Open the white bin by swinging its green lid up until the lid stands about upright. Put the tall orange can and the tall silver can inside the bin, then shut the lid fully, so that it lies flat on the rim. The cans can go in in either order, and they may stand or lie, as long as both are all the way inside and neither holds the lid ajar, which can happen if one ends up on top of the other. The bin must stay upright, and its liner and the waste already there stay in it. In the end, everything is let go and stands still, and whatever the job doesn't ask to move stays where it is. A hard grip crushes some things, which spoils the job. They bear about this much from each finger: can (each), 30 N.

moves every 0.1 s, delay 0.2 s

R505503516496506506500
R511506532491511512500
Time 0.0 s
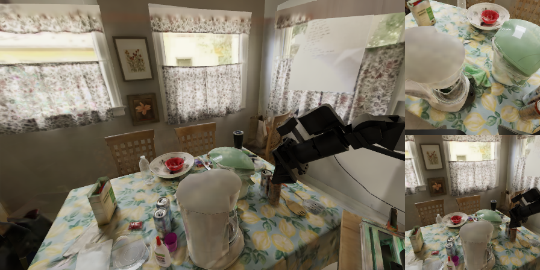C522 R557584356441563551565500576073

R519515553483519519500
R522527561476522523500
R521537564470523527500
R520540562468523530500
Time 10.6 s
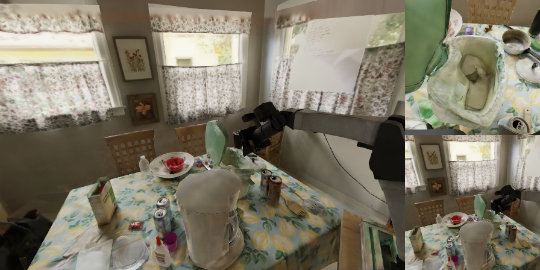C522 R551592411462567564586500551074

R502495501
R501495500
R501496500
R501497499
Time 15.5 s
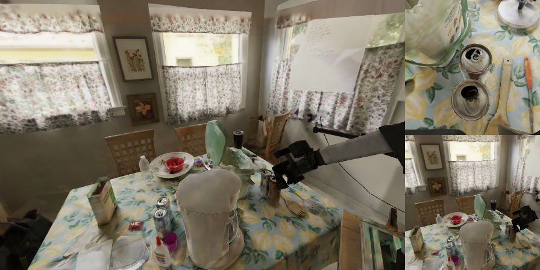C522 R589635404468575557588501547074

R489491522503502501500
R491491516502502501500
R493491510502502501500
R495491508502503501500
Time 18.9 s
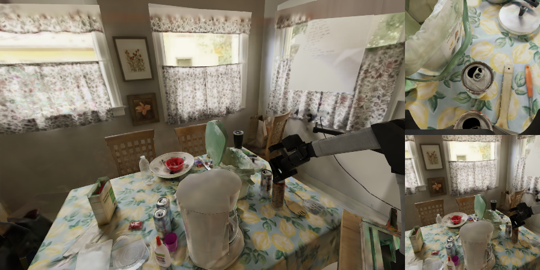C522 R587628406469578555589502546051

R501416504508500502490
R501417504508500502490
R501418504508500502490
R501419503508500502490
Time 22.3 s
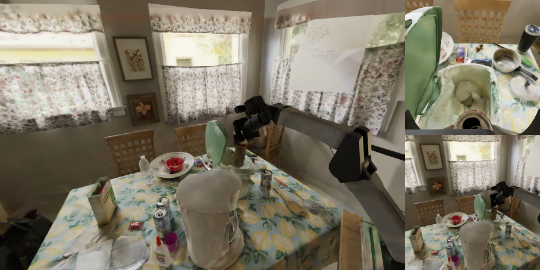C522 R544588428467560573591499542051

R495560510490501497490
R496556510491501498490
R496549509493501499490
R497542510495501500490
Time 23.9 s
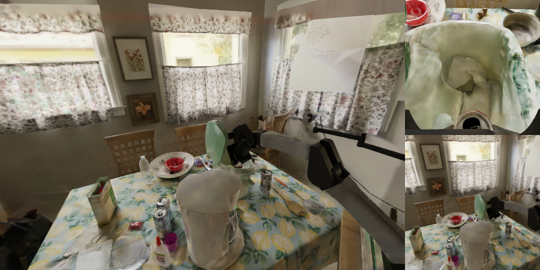C522 R541622433473573563591498541051

R501505500
R500503499
hold
hold
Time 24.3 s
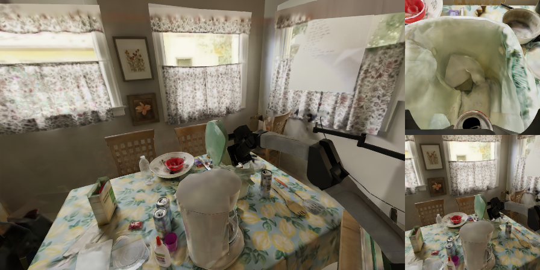C522 R542624433473574562592499540051

hold
R500499500500500500514
R500499499500500500514
R500499500500500500511
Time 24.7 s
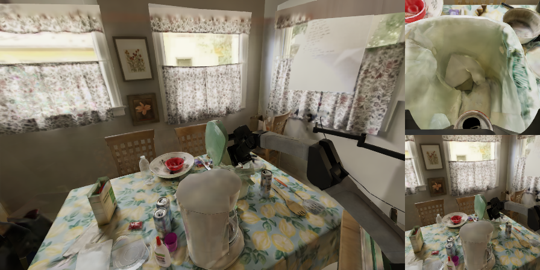C522 R542624433473574562592499540054

hold
hold
hold
hold
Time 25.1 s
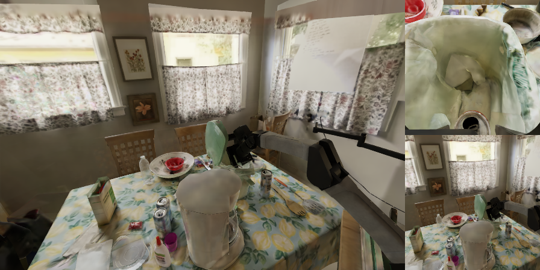C522 R542624433473574562592499540065

R500491500501500501500
R499482500503500502500
R499470501505500503505
R500458500507500504505
R501446495508499505507
R503435490510499506500
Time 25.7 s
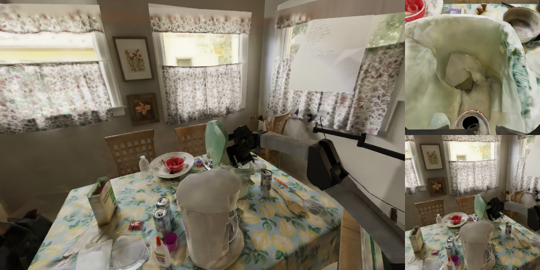C522 R542624433473574562592499540070

R507430478509497505500
R511432466508496504500
R512438458506495503500
R511443456506494502500
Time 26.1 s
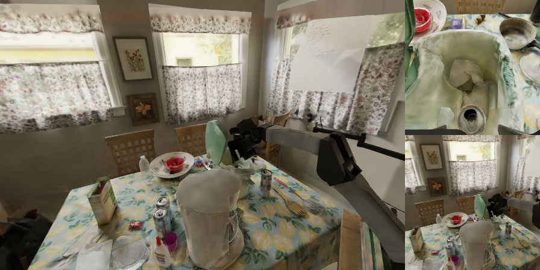C522 R545610427471570565591501541073

R508452461505494501500
R504460465505494500500
R500473475504494500500
R498483483503495499500
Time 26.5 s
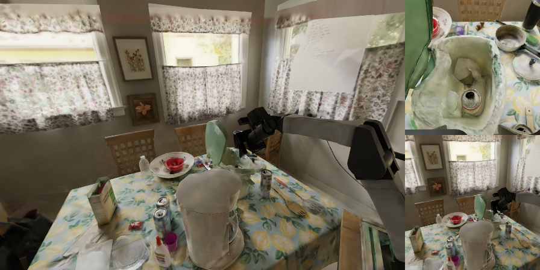C522 R550596416468567567591501542073

R497489489502496499500
R497490491502496499500
R497490492503496499500
R497489492503497500500
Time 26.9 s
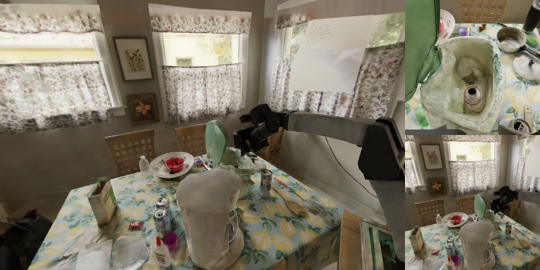C522 R551594414467567566590501543073

R497489493503497500500
R497488496503498501500
R499491499
R500497501
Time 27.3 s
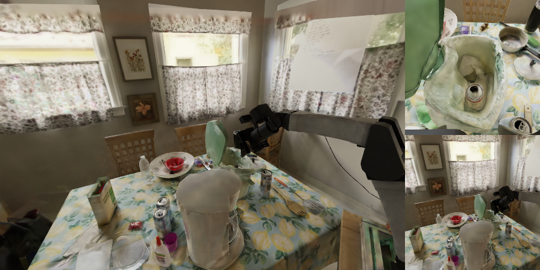C522 R550593412466567566589500546073

hold
R500502501
R500502501
R500502501
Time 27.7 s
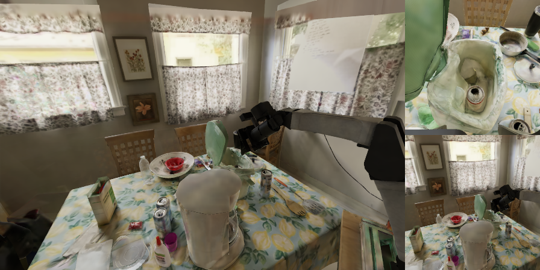C522 R550591412465566567589500546073

R500502501
R500502501
R500502501
R500502501
R500502501
R500502501
R513509500501501500500
R527516500
R549525495501502500500
R566524498504503502500
R574524498505503502500
R571526496505501501500
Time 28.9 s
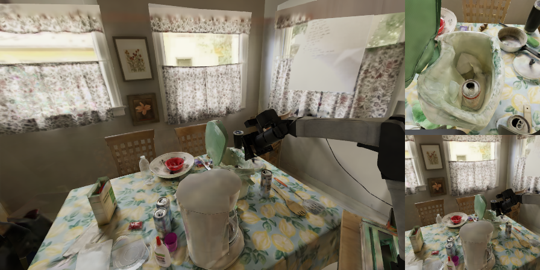C522 R560601412465563569589501545073

R554531496504499501500
R541535495
R526536496501498500500
R518535497
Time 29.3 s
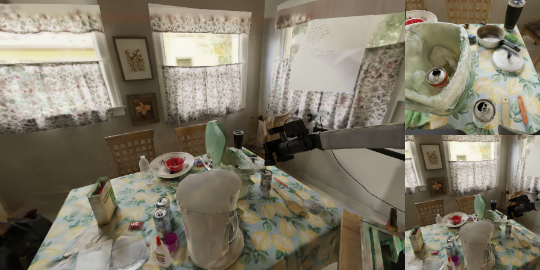C522 R581611412466558574591501541073

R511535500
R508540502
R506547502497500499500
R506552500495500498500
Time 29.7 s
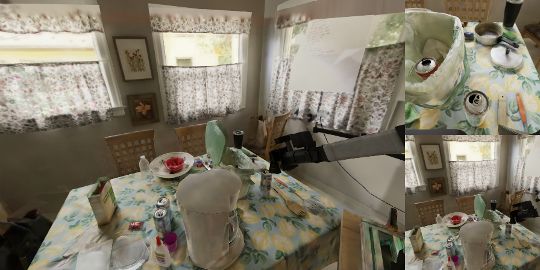C522 R584619413464553576590500543073

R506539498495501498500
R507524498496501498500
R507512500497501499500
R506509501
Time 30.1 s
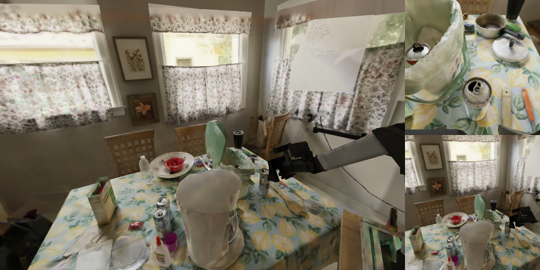C522 R584630412464556574590501543073

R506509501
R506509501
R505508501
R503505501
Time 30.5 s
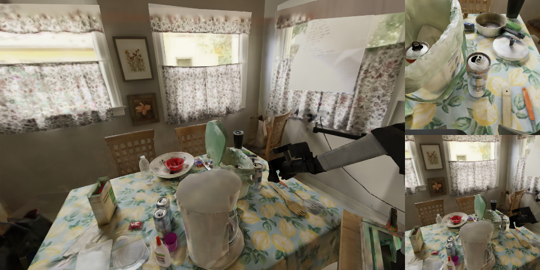C522 R584631412464557574590501543073

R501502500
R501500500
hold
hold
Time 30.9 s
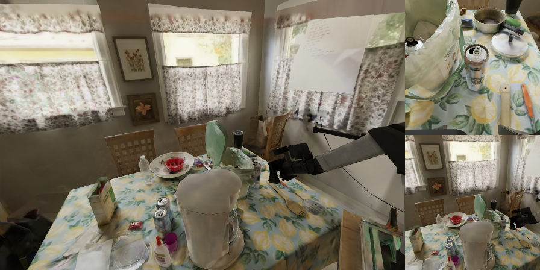C522 R585632412465558574591501543073

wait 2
R498499513501493500500
R497499524501487500500
R495498538501479500500
R492494545503473501500
R488491548505469501500
R486490547506467502500
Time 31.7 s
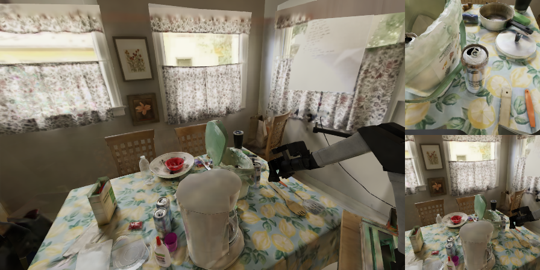C522 R586635422455561565584503555073

R486490540506470502500
R486490535507473502500
R489490522507482502500
R491491513507489502500
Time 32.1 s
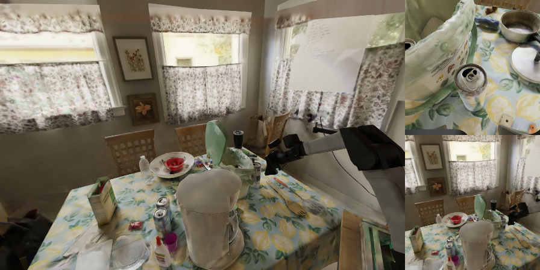C522 R585635435438561549565505576073

R494493504504494501500
R496495503502497501500
R497497504
R498497504
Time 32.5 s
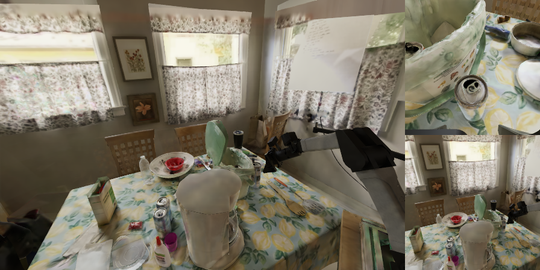C522 R583634438433558546558503581073

R498498503
R499498502
hold
hold
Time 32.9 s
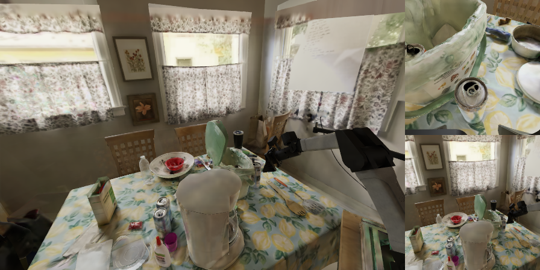C522 R582633439432557546557502582073

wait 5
R491501504
R482501509
R476503513
R471505513
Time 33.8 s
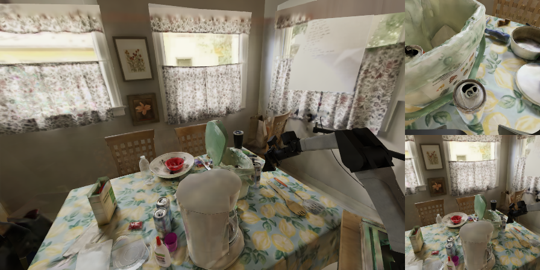C522 R582633441432556547557501582073

R473506510
R479505507
R485504506
R488503506
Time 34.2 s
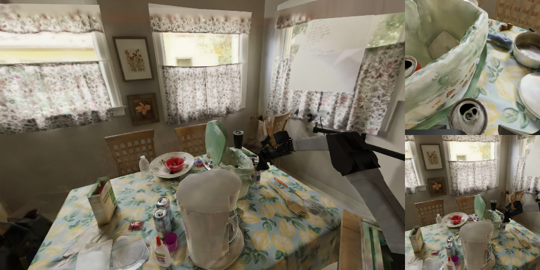C522 R574634445431556546556501583073

R490502504
R492502500
R493502498
R494502498
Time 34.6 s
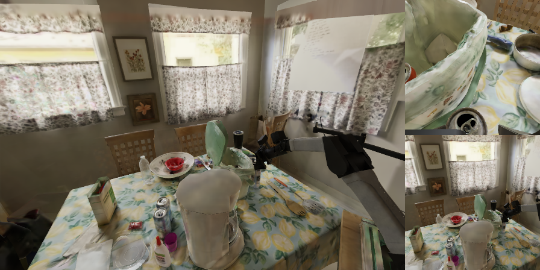C522 R573634447432556546557501582073

R494502498
R494502498
R495502498
R497502499
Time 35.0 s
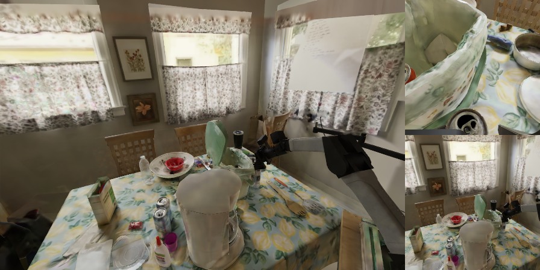C522 R572635447432557547557501582073

hold
hold
hold
hold
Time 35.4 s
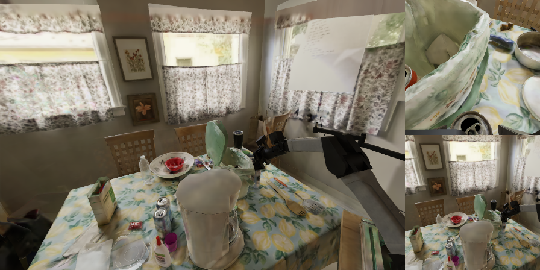C522 R571635447432557546558502582073

hold
R501499500501500500493
R501499500501500500493
R501500500500500500487
R501500500500500500487
R501499500501500500487
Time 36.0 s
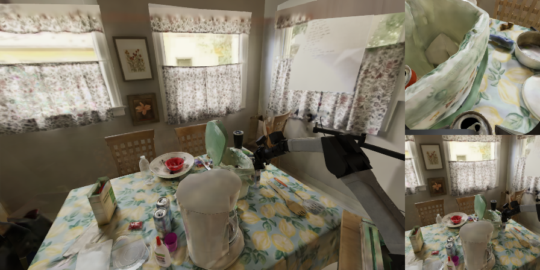C522 R571635447432557546558502582058

R501500500501500500490
R501500499500500500491
R501501498499500500492
R501501498499499500493
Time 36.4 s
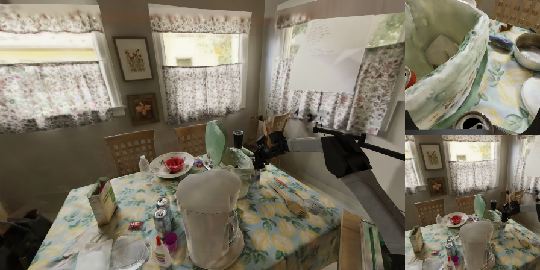C522 R571635447432557547558501582053

R500501498499499500493
R500496499501500500490
R500489500
R504478500501501500490
R507465499501503500490
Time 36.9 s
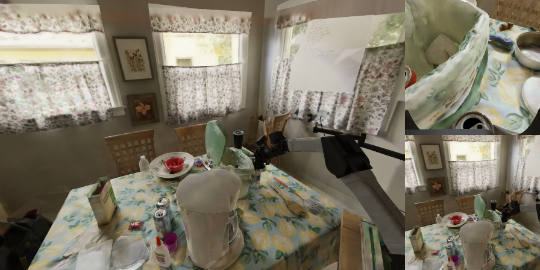C522 R571635447432557547558502582052

R508451500501505500490
R509437504504507500490
R509417508507511501490
R508401509509514502490
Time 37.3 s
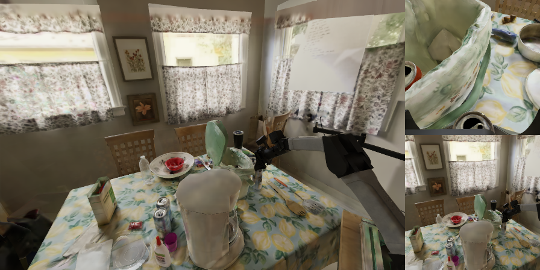C522 R572634443435562543560507580052

R507392507511517502490
R506392504511518503490
R505398499511519504490
R502404495511520504490
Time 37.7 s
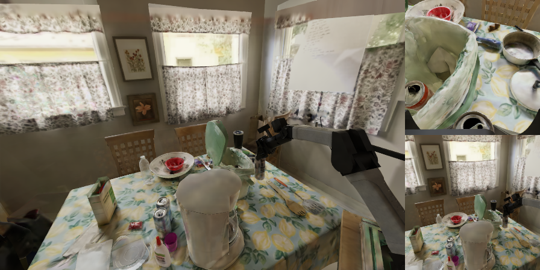C522 R576612445442561554571504571052

R501408489510520505490
R501408487511520506490
R503416488512518506490
R504424489511516506490
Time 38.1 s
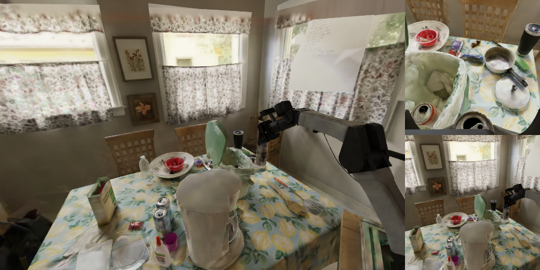C522 R576590443452557567582501557052

R504444492508511504490
R503460494506507503490
R502471495505504502490
R500475495505502502490
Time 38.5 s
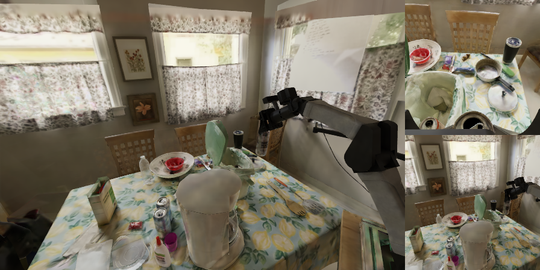C522 R577577441459551575588501547052

R499475495505501502490
R498475495505501502490
R498476495505500502490
R499478495505500502490
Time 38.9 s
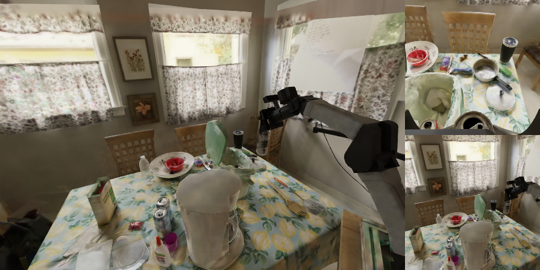C522 R577577441461551576589501545052

R500484497504500501490
R500493500
R499504501
R499509503
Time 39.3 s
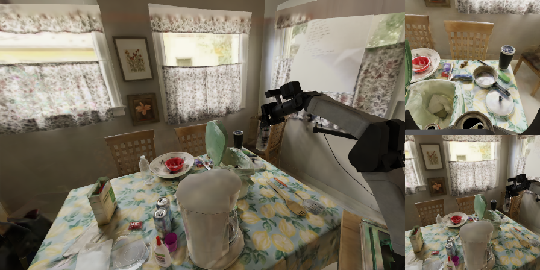C522 R577569439460546579589500545052

R499509503
R499509503
R499509503
R499509503
R500509503
R500508502
R499508502
R499508502
R500506502
R500504501
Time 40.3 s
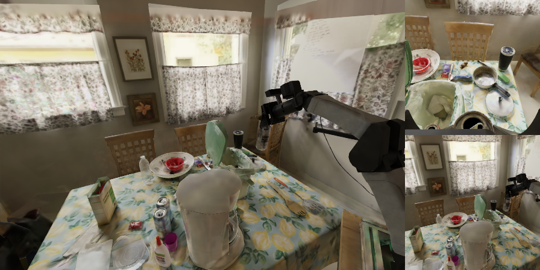C522 R577570440460547579589500545052

hold
hold
hold
R485501500502501502490
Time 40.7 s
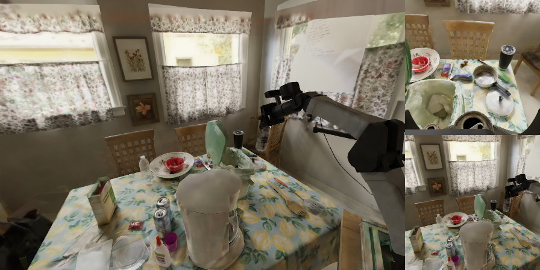C522 R577571440460547579589500545052

R469501501504501503490
R450505498505502503490
R440503496506503504490
R438505498506504505490
R441510501505506505490
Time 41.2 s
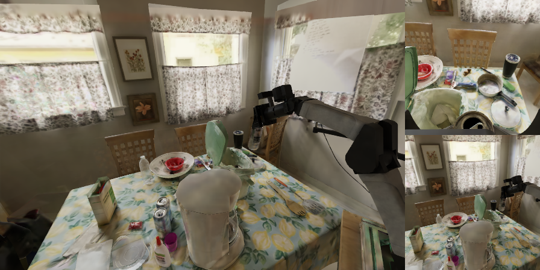C522 R561569442458537583589498546052

R455522506502507503490
R466526509500508501490
R483525511498507500490
R494521513498506500490
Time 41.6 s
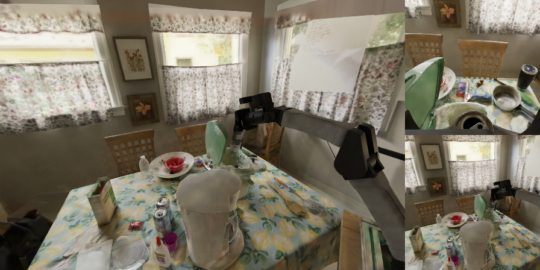C522 R541576441458533584589499545052

R500522512497504500490
R501527512495503499490
R501535511494502499490
R501542510494502499490
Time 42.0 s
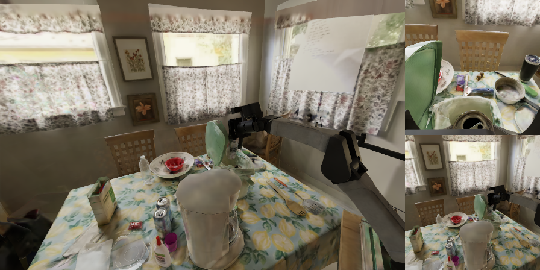C522 R538587444461538584591498542052

R500546508493501498490
R501552506492501497490
R501557505491501497490
R501558504491501497490
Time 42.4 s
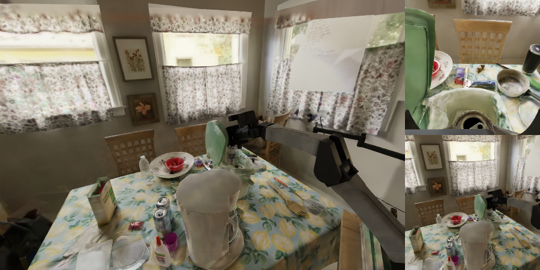C522 R536599446463543582591499542052

R501553502491501497490
R501549501492501497490
R501537501494501499490
R502526501495501499490
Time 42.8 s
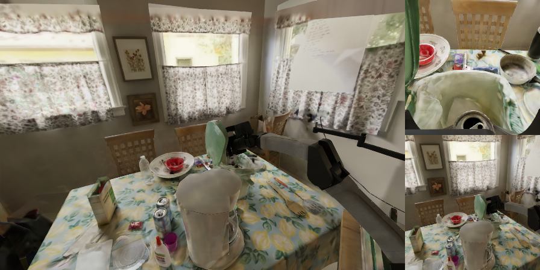C522 R536616447465551579591498542052

R503519501497501500490
R502517501497501500490
R503513500
R504512500
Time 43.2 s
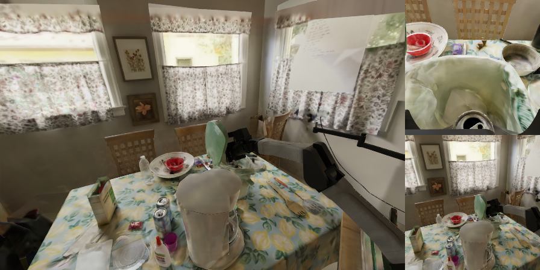C522 R535622447466553577591499541052

R504510500
R504510500
R504510500
R504510500
R503509500
R502507499
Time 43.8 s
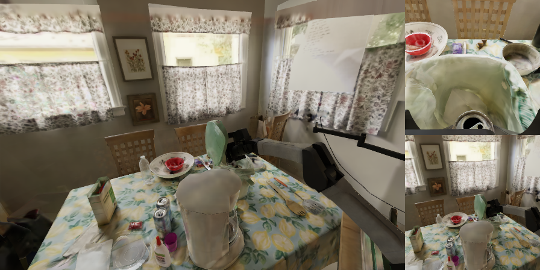C522 R535623447466554577591499541052

R501505499
R501502500
hold
hold
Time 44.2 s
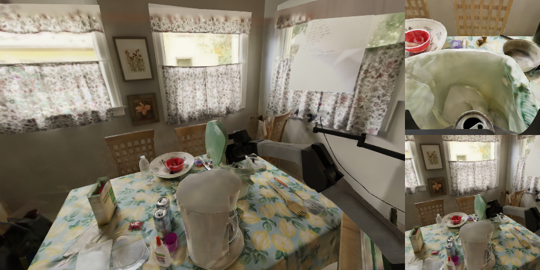C522 R536625447466555576591499541052

hold
R501498501
R501498501
R501498501
R501498501
R501498501
R501498501
R501498501500500500514
R501498501500500500514
R500497502501500501511
R500496502
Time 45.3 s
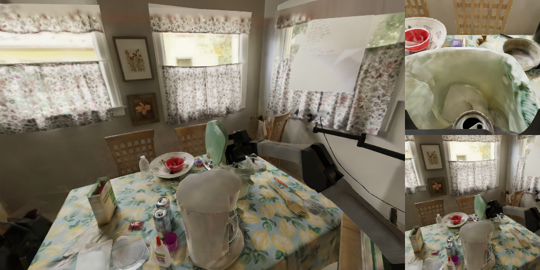C522 R536626446467556576591499541067

R500495502
R500497501
R500497500
R499489500502500501500
